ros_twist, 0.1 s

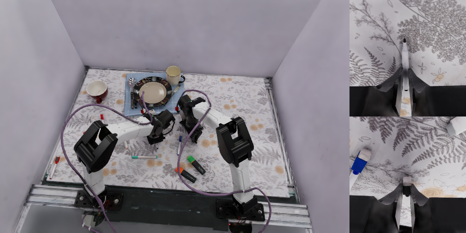R 316 -99 18, 0 1 -100, 55 -84 0, 11. L 291 95 17, 36 18 -92, 42 -91 -2, 8. Camera -132 -20 943, 53 2 -85, 7 -100 1

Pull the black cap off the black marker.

right_twist: {linear: {x: 0.000, y: 0.000, z: 0.000}, angular: {x: 0.00, y: 0.00, z: 0.00}}
right_gripper: {position: 0.000}
left_twist: {linear: {x: 0.000, y: 0.000, z: 0.000}, angular: {x: 0.00, y: 0.00, z: 0.00}}
left_gripper: {position: 0.000}
